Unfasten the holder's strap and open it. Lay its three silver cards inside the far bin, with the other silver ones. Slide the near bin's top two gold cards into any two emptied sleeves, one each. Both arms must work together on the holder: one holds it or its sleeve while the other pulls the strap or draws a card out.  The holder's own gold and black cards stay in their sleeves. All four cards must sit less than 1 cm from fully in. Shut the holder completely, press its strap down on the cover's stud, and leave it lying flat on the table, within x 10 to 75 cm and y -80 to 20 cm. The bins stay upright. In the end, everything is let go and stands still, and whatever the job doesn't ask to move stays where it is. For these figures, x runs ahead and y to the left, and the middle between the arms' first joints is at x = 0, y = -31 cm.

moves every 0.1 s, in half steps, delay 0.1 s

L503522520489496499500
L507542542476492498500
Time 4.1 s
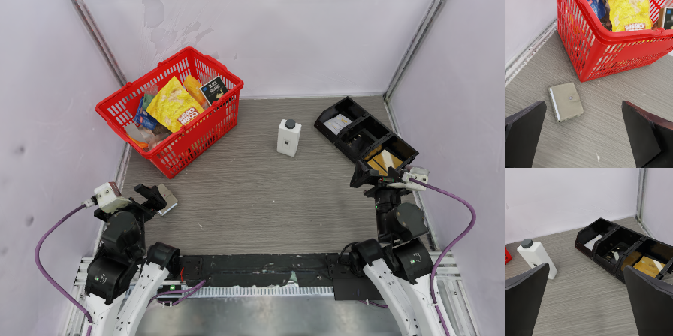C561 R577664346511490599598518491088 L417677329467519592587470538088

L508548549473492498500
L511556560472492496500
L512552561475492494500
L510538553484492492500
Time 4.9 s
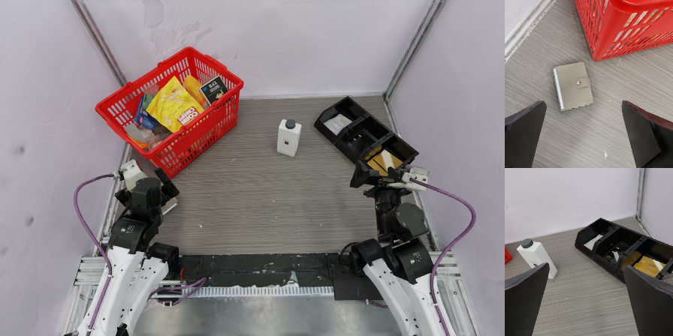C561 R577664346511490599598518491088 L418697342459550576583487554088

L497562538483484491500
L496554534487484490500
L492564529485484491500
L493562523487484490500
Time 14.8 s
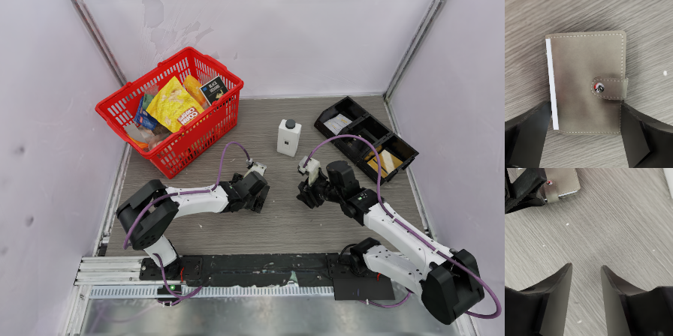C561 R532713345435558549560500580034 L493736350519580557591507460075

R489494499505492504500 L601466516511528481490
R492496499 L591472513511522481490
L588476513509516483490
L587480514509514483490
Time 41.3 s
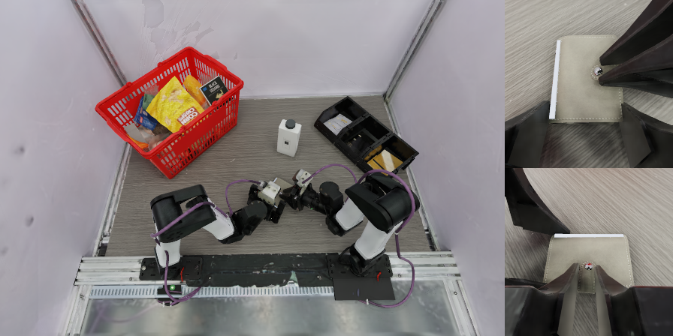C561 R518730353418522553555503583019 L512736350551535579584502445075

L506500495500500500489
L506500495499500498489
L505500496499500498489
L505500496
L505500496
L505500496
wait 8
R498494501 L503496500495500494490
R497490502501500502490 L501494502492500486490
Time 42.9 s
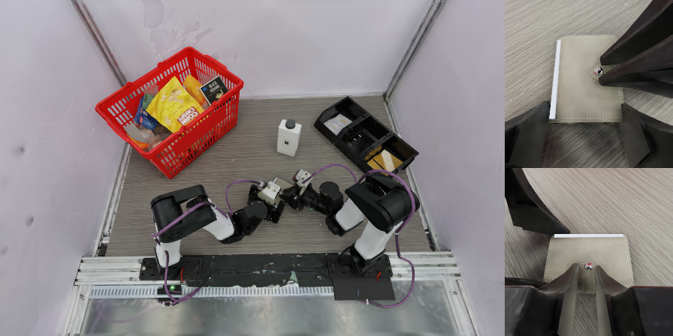C561 R518730353418522553555503583019 L512736350551535579584502445075

R494484502 L501490502487500480490
R494480502504500505490 L498488501483500475490
R492476503505500506490 L499486498480502470490
R490474503506500508490 L497484500477504467490
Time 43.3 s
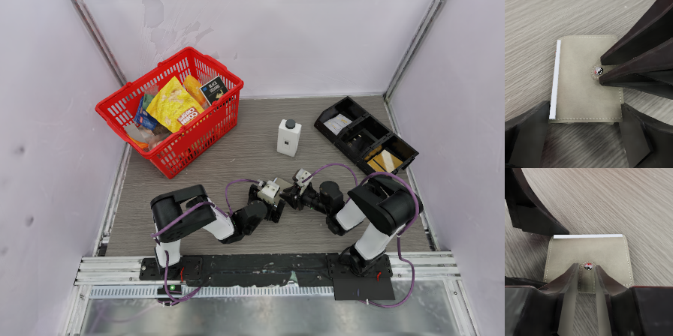C561 R518729353419523554556502583019 L513736350551534579584497446075

R488470504505500509490 L496482501477504464490
R488470504505500509490 L494482499477504464490
R491474505503500508490 L496484498482504471490
R491478505503500508490 L498486497486502478490
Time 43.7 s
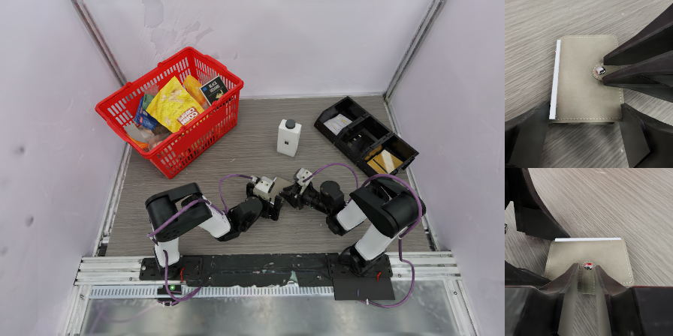C561 R518727353419520555556502583019 L512734351556534576583482447075

R492484503502500506490 L498488497491502485490
R491484502502498506490 L496490495492502486490
R491484502502498506490 L496490495492502486490
R491484502 L496490495492502486490
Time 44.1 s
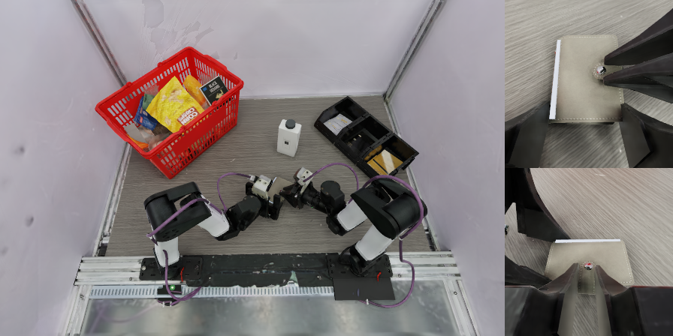C561 R518726353419520555556502583019 L513734351556534575583480447075

R491486502 L498492497494502489490
R491490502 L499494496497502492490
R493492501 L499494496
R493494501 L502496496
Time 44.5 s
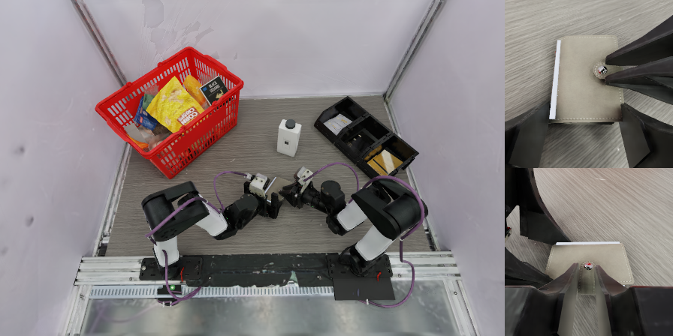C561 R517725354418518555556502583019 L512733351558534574581473448075

R494496499 L502496496
R496496501 L503496498
R496496501 L502496499
R496496501
R496490501501500502508
R496484501
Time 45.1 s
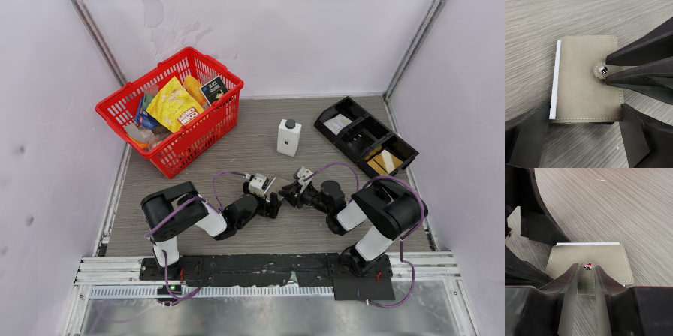C561 R517725353418518554556502583019 L512733351558534574581473449075

R496478501
R497472502
R496472505 L501498504
R493474508505498504500 L499498506
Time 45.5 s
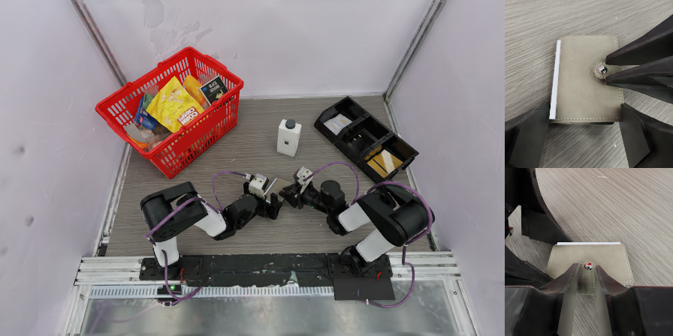C561 R518725352419522554556504583020 L513733349560534572580471447075

R492474509506498505500 L496498508504496505490
R490472510508498507500 L496498508504496505490
R490472510508498507500 L496498508502496503490
R492472509508498507500 L496498508502496503490
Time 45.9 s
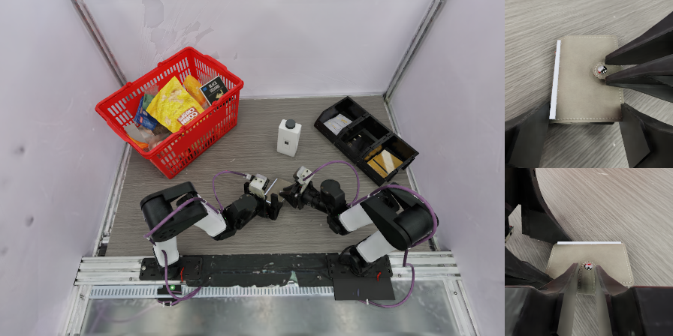C561 R518725352419523554556504583020 L513733349560534572580472447075

R492472509509498508500 L496498508
R492472509511500507500 L498498507
R493474508511500507500 L498500507
R493474508509500505500 L499500506
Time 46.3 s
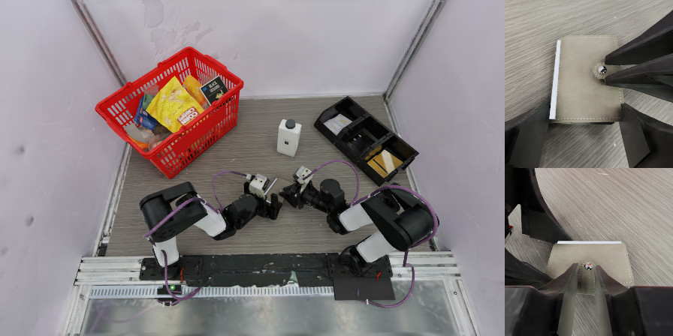C561 R518725352419523554556504583020 L512733350560534572580473446075

R493476508508498507500 L498500504
R493476508508498507500 L498502504
R494480505506498505500 L498504501
R495484504506498505500 L498506501
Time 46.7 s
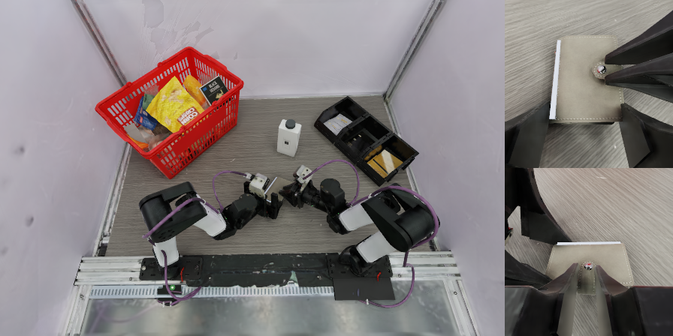C561 R518724353419521555556503583020 L512732350559533573580473447075

R497488502505498504500 L499506498
R496488501 L499506498
R496490501 L499508496
R494492499 L499508496
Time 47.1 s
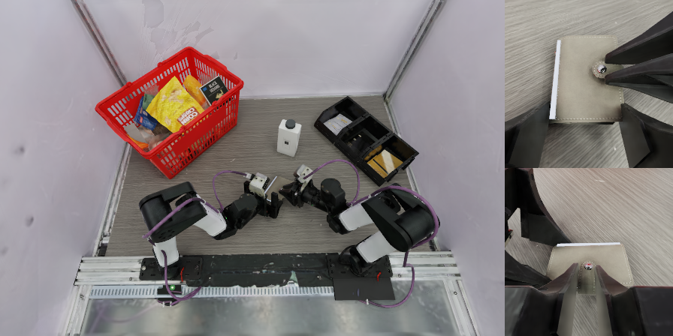C561 R518723354419520555557503582020 L512732351559532574581473447075

R496492501 L498508497
R497492500 L498508497
R494492499 L498508497
R496492498 L499508496
R496494498 L499510496
R496494498 L498510497
R496494498 L498508497
R496494498 L498510497
R496496498 L499510496
R499496498500498500500 L499512496503502510490
R502498496499498498500 L501514494508502517490
R504500495496500495500 L501516494512502521490
R505500494495500494500 L502520496514500527490
R508504491494500492500 L502524496514502532490
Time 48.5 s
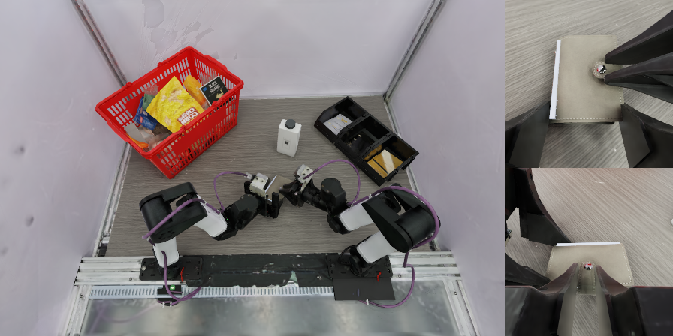C561 R518723354419520555556501583020 L513731351558531576582477447075

R509508493491500492500 L501530494514502535490
R507508492491500492500 L498534494515502536490
R505508491490500490500 L495538494515502539490
R502504493492500493500 L492536496510502533490
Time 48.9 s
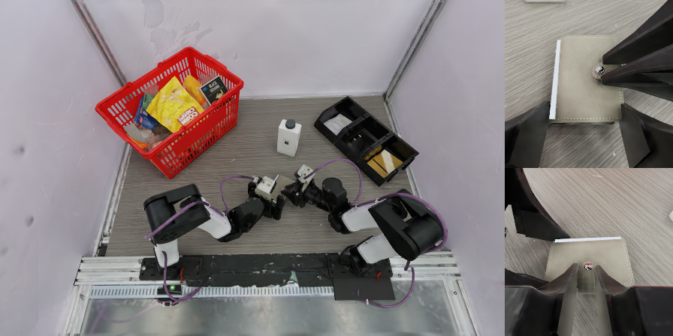C561 R520723353420524555557501582020 L515731350555530578583488446075

R499498496495498496500 L487532500505502526490
R495496496 L484532499502502522490
R493494498 L486532495500502520490
R493494498 L488532497499502518490
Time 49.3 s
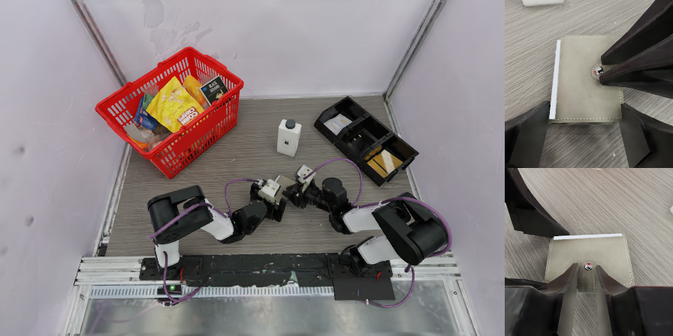C561 R520724353421526555558501582020 L515731350554530579584495445075

R494494499 L486532498498500517490
R496496498 L486530498498500517490
R501508494493500498500 L494514499501500507490
R515550483481504489508 L501494502
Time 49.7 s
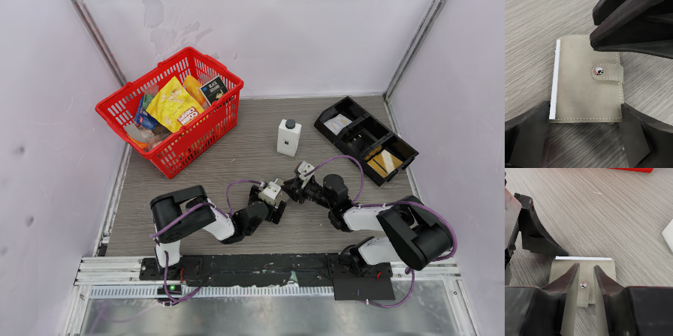C561 R518716355418517554555498584017 L513736349551535578584500445075

R519564483476506486500 L501494504
R500500500500500500500 L500500500500500500490
R500500500500500500508
R498494501
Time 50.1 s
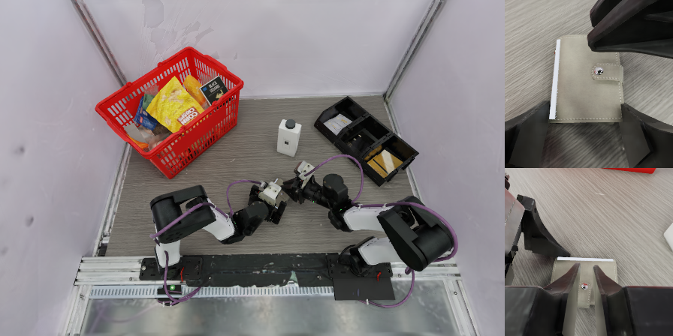C561 R517716354418518554554499584015 L513736349551535578583501445075

R498494501
R500494503503500500508
R500494503
R500494503
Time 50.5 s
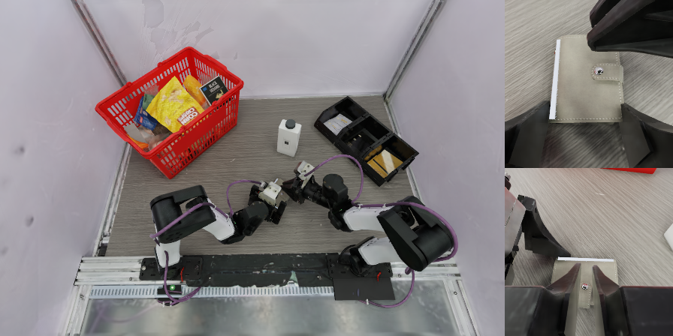C561 R517716354418518554554499584013 L513736349551535578583501445075

R500494503503500500508
R500494503
R504510499497502500516
R506524495496504498517
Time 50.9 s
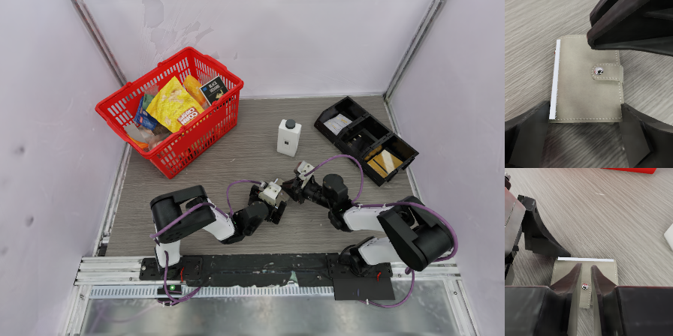C561 R517716354418518554554499584013 L513736349551535578583501445075

R509532493493504498513
R511540491490504497500
R511536491490504497500
R511530494493506498506
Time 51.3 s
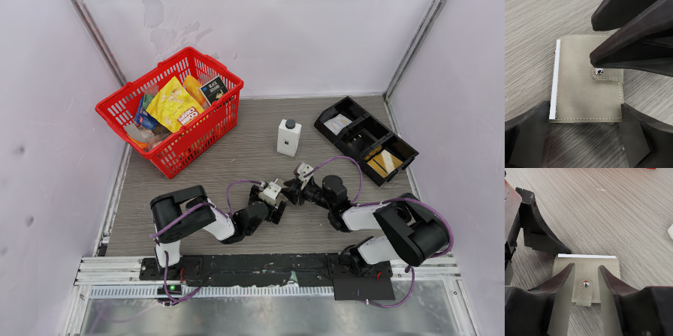C561 R517719353418520553554500584028 L513736349551535578583501445075

R510528497496506498506
R512532496495506496500
R509534495495504496500
R509532495495504496500
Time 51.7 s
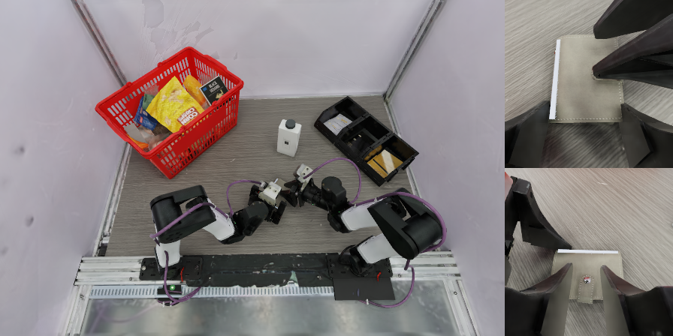C561 R518722353418521553554501584033 L513736349551535578583501445075

R509526495496504498500
R510520497496506498500
R510514497
R509512498
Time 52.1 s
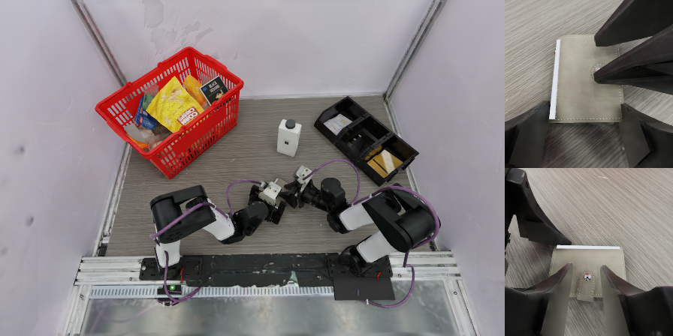C561 R518724353418522553554501584033 L513736349551535578583501445075

R509514495
R509514495
R508514497
R504510499
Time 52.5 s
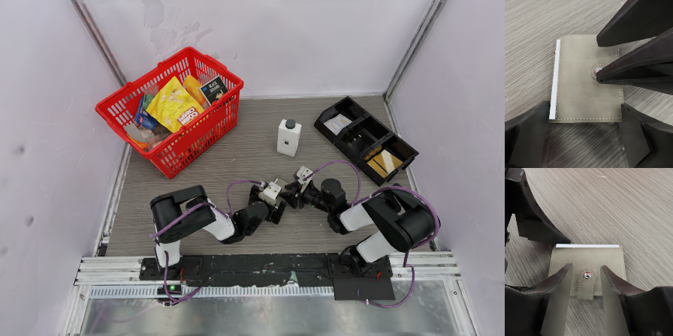C561 R518725353419522554556502583033 L513736349551535578583501445075

R503506500
hold
hold
hold
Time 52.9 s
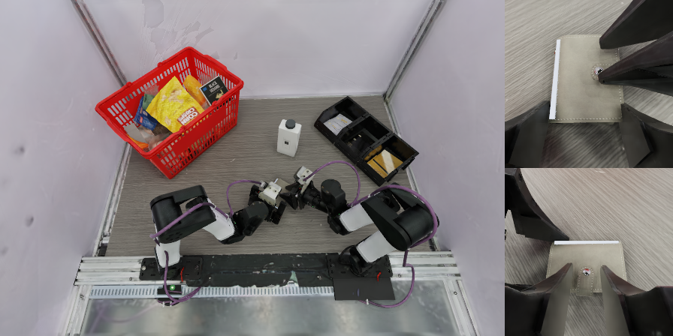C561 R519726353420523555557502582033 L513736349551535578583501445075

hold
R499508498
R498514497500502500500
R498516497
R497512500
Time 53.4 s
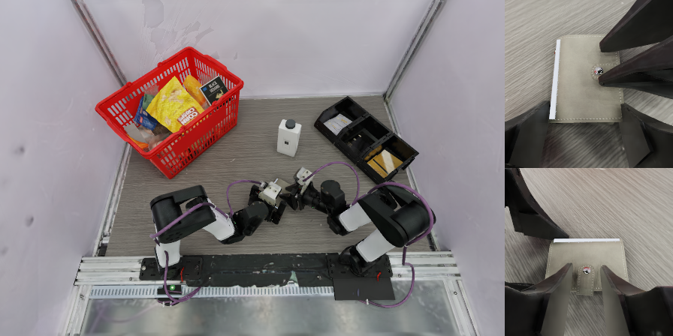C561 R519728352420525554557503582033 L513736349551535578583501445075

R498504504505502504500
R499500506505502504500
R500502503
R500506503
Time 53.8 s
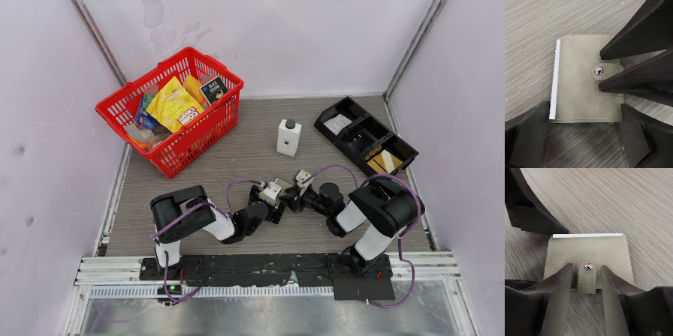C561 R519730352420524555557502582033 L513736349551535578583501445075

R500506503
R500504500
R502504499499500498475
R502506499499500498475
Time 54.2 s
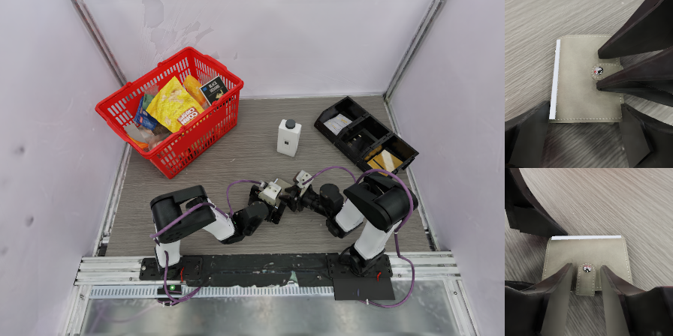C561 R519730352420522556557501582030 L513736349551535578584500445075

R502506499499500498482
R503506500499502498490
R503506500498502497490
R503506500498502497490
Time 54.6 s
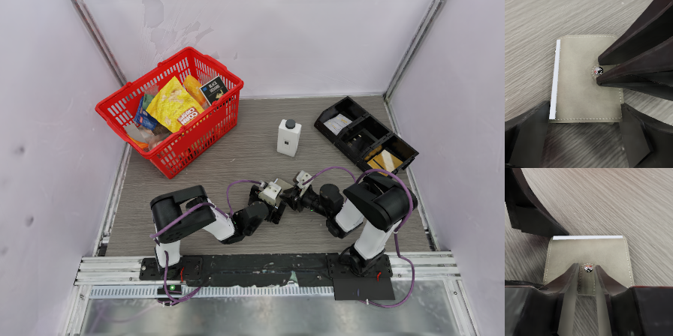C561 R518730352420521555557502582019 L513736349551535578584500445075

R503506500
R503506500
R503506500
R503506500
R503506500
R503506500
R503506500
R503504500
R503504500
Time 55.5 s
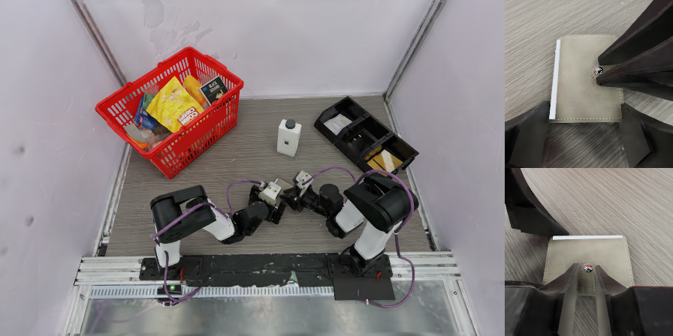C561 R518730352420522556557502582019 L513736349551535578583500445075

R503506500
R500504500
R500504500
R500504500
R501504502
R500504500
R499504498
R499504498
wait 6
R498498501500500500490 L498496501495500494490
R498490501 L497494502492500486490
R497484502501500502490 L497490502486500478490
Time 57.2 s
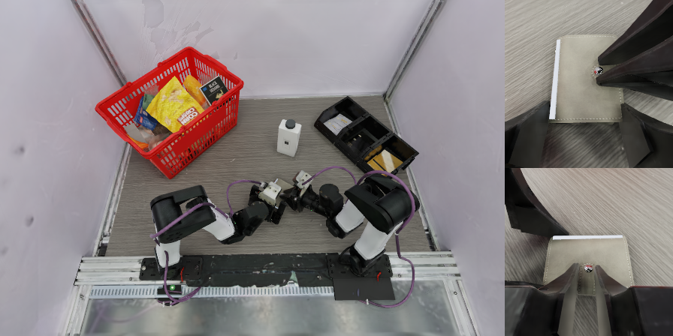C561 R518730352420522556557502582019 L513736349552535578583500445075

R498480504 L495488504481500472490
R496474505504500505490 L495484504479500466490
R495472504505500506490 L495484504476500463490
R494470502505498506490 L494484502476498463490
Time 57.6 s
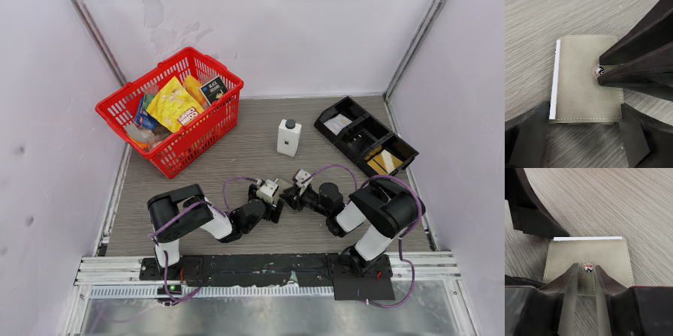C561 R518728352420523556558502582019 L513735349555535576582490444075

R492466503505498506490 L494484502473498462490
R494468499504498505490 L496486501478498469490
R496472498504498505490 L497488500483498475490
R498474497504498505490 L499492498489498483490
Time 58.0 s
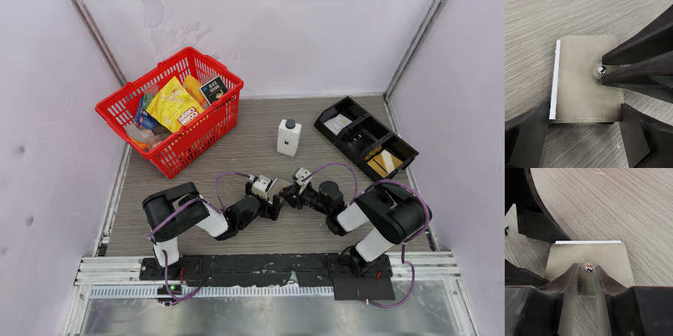C561 R518726353420522556558502582019 L513734350559534573581478445075

R498474497505498506490 L497492500490498487490
R499474496505498504490 L497496500495498494490
R502474493504496502490 L497498500500496500490
R504476492503496500490 L497500500503496508490
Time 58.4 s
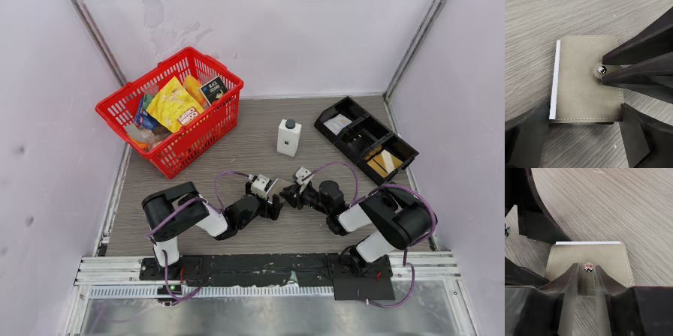C561 R518726352421524556558503581019 L513734349561534572580474445075

R504478492502496499490 L496504501508496514490
R505478494502496499490 L492506503512494519490
R504478495 L492508506516494523490
R502476499506496501490 L490508510514494522490
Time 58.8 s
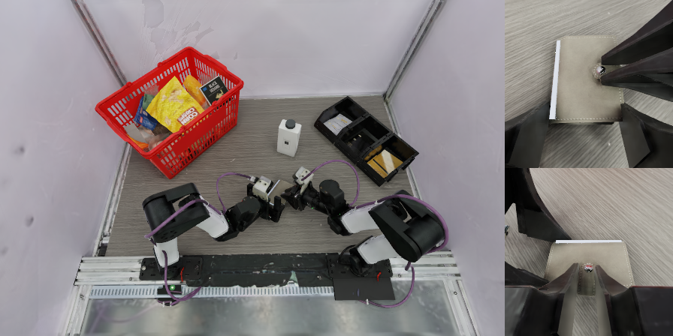C561 R520726351422529555559504581019 L515734347561534572579477444075

R500474503508496504490 L485508514512494519490
R496470505511496504490 L483506518509492515490
R496470505512496506490 L482506516508492514490
R496470505513496507490 L482506516508492514490
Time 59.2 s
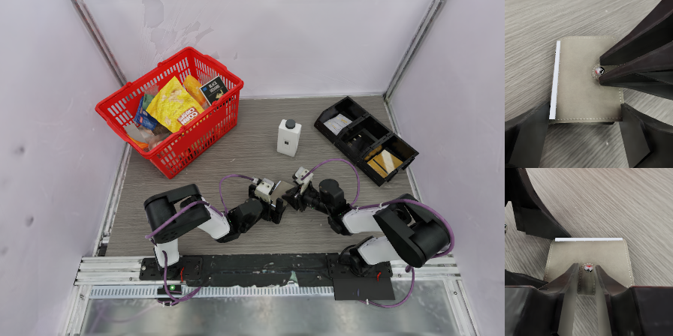C561 R520727350422532555559505581019 L515734347560534572580480443075

R496470505513496507490 L482506516508492514490
R496470505513496507490 L482506516508492514490
R496470505513496507490 L482506516508492514490
R495468506513496507490 L482506516507492512490
R496470505513496507490 L482506516507492512490
R492470509516496511490 L481502517503492508490
R489470511518496514490 L479498519500492503490
R483470513519496515490 L479496519496492495490
R481470515521496517490 L481490517493492491490
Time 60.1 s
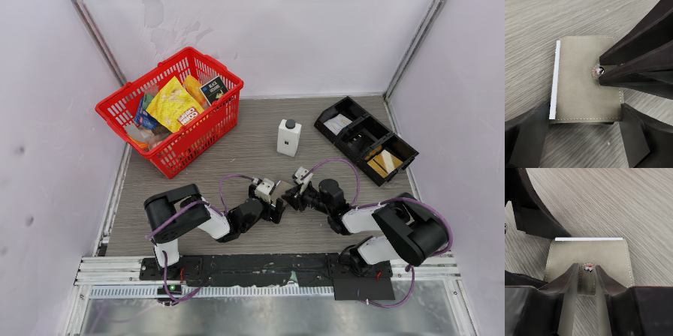C561 R520727351422531555559505581019 L515734347560535572580481443075

R483468513520496520490 L484486515489492483490
R481470512520498520490 L486482511486492478490
R485466509518498517490 L491480507483494475490
R488462507515498513490 L495476504482496471490
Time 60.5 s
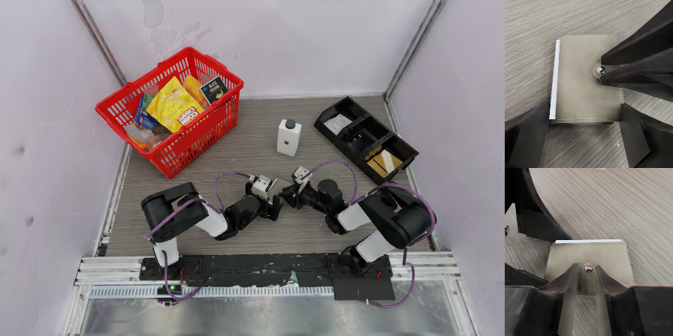C561 R517726353420523555557504582019 L512734350559535573581478445075

R492460506513500510490 L500474500480498467490
R492458506512500509490 L500472500482498466490
R491456507511500507490 L500472500482496466490
R491456507512500506490 L501470502482496466490
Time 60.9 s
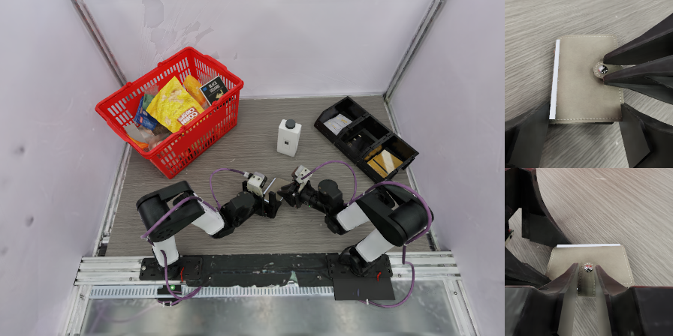C561 R516724353419521555557505582019 L511733350562535570579467447075

R489456511512500506490 L500468503482496466490
R488452514512500506490 L501466504482498466490
R485450514512500506490 L499464506482496463490
R485450517512500506490 L499462506482496463490
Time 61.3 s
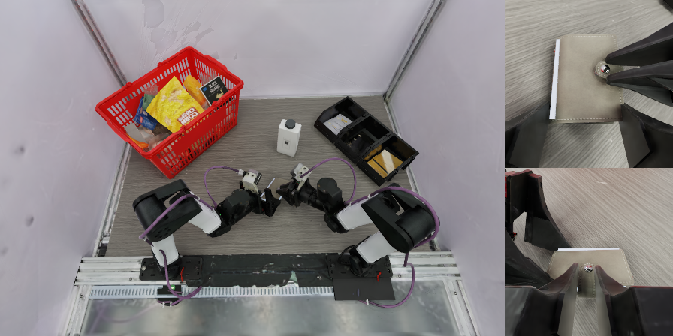C561 R515722354419521555557505582019 L510732350565534567574454451075

R482448516513500507490 L499462506483496462490
R483446518513502507490 L501460507483496462490
R487450515513502507490 L502462506488498469490
R491454515513502507490 L506464505493498475490
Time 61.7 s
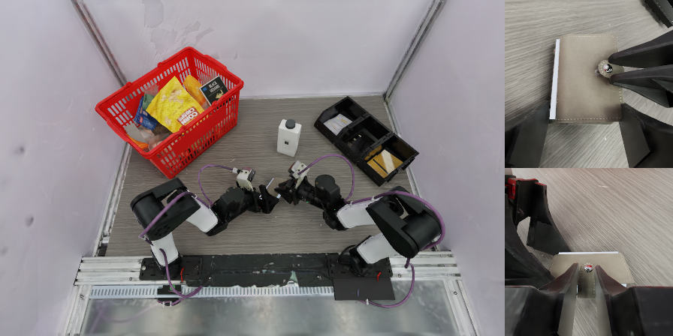C561 R513720355419523554557505582019 L509730350568533565569443456075

R493456513515502509490 L508466504497498480490
R494458512515502509490 L509466505499498483490
R494458512515502509490 L509466505499498483490
R494458512515502509490 L509466505499496483490
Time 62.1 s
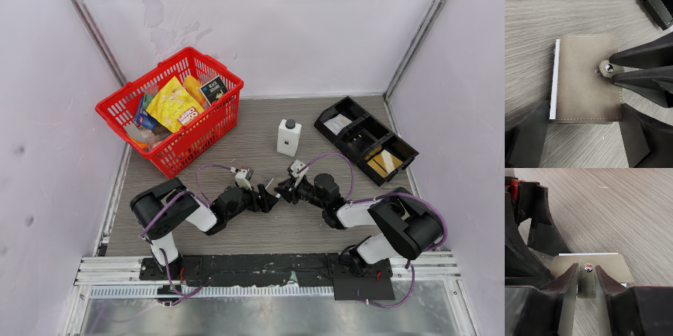C561 R513720355419523554557505582019 L509730350569533565568441457075

R494460512515502509490 L509468505501498484490
R494462512515502509490 L508470507503498488490
R495468514513502507490 L506472508505498491490
R497472512512502506490 L505472509508498494490
